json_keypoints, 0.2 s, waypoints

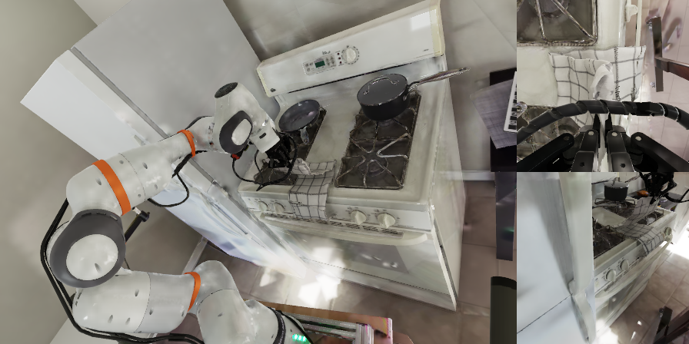R 471 -65 170, 11 1 -99, -98 19 -10, 7. Camera -97 -489 735, 58 57 -59, 26 -81 -53
{"arm": {"points": [458.7, -66.6, 288.9, 484.4, -68.0, 170.9, 458.4, -62.9, 168.2]}}

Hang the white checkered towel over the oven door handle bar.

{"arm": {"points": [407.8, -55.7, 366.9, 455.0, -64.4, 256.5, 436.4, -60.7, 250.1]}}
